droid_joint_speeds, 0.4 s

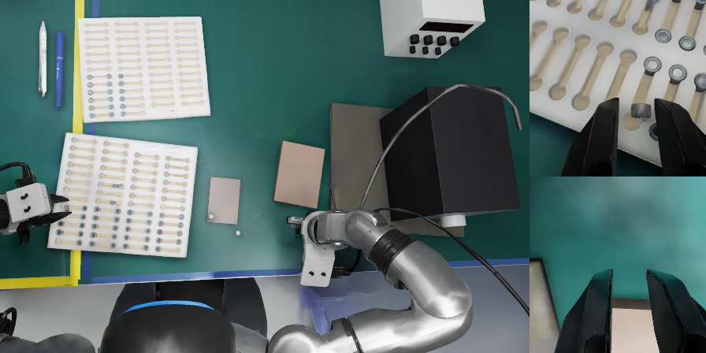R joints -88 -92 107 -23 -34 -37 40, 171 -223 57, -1 0 -100, 12 99 0, 18. L joints -49 85 -83 22 -55 -29 -50, 232 212 27, 17 -70 -70, -97 -24 1, 19. Camera 143 -6 846, 17 -18 -97, -4 -98 17

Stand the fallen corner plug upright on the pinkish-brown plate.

[0.00, 0.00, 0.00, 0.00, 0.00, 0.00, 0.00, 0.76, 0.01, 0.00, 0.00, 0.00, 0.00, -0.01, 0.00, 0.76]
